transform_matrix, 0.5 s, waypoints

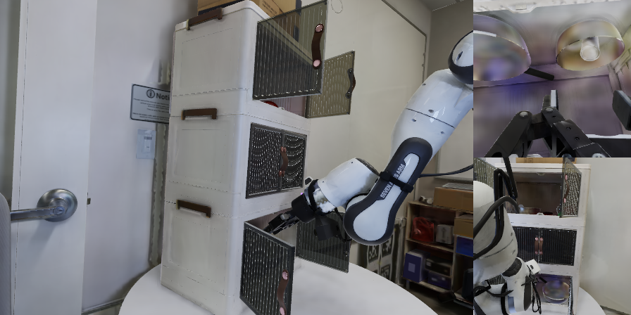R 741 22 201, 70 29 -66, -30 95 10, 59. Camera 154 571 440, 82 -57 -2, -57 -82 6
matrix: -0.651 -0.300 0.697 0.741 -0.126 0.948 0.291 0.022 -0.749 0.101 -0.655 0.201; gripper: 0.059

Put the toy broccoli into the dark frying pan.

matrix: -0.813 0.055 0.579 0.679 0.048 0.998 -0.028 -0.038 -0.580 0.005 -0.815 0.400; gripper: 0.075
